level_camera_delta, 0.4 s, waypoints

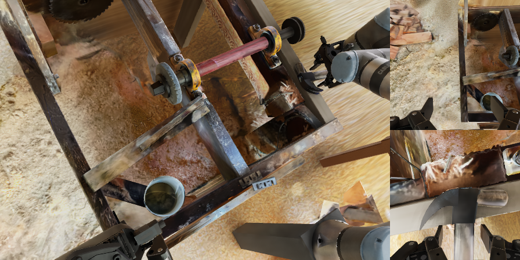R 657 849 470, -4 100 -6, -31 5 95, 62. L -20 438 -33, -26 87 41, 86 2 50, 88. Camera 866, 24 93 27, 97 -25 0

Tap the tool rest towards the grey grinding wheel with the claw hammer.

R535506513481497552501
